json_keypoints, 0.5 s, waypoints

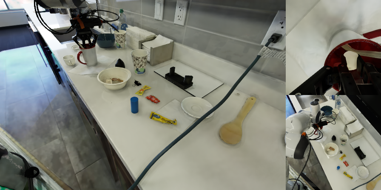R 584 264 81, -1 0 -100, -87 49 1, 18. Camera 80 -399 393, 66 40 -64, 51 -86 0
{"arm": {"points": [585.1, 264.0, 200.6, 600.7, 254.5, 80.5, 568.0, 273.1, 80.7]}}

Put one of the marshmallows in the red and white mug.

{"arm": {"points": [587.5, 263.7, 203.9, 603.2, 254.0, 83.8, 570.3, 272.8, 84.0]}}
